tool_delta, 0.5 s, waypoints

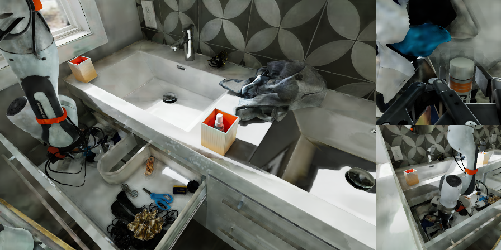R -528 684 537, 1 97 23, -70 17 -69, 40. Camera 444, -4 71 71, 100 5 0

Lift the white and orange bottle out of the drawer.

R502501499501501500499
